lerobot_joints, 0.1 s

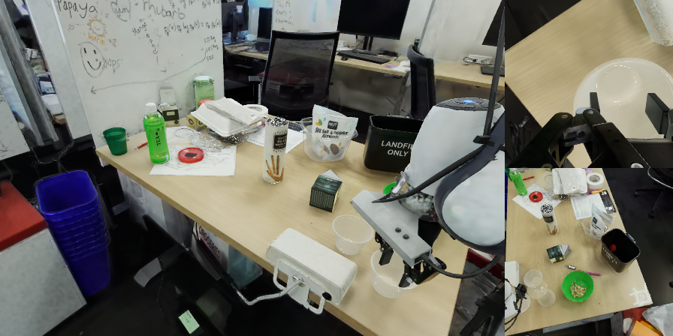R joints 19 19 -3 -158 21 177 105, 359 63 62, 0 -1 -100, 94 -35 0, 51. Camera 258 521 527, 65 -55 -53, -63 -77 2
{"j1.pos": 18.5, "j2.pos": 19.5, "j3.pos": -2.9, "j4.pos": -158.3, "j5.pos": 21.0, "j6.pos": 176.8, "j7.pos": 104.8, "grip.pos": 58}

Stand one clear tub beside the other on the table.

{"j1.pos": 17.2, "j2.pos": 20.6, "j3.pos": -1.6, "j4.pos": -158.3, "j5.pos": 21.5, "j6.pos": 177.9, "j7.pos": 104.3, "grip.pos": 75}
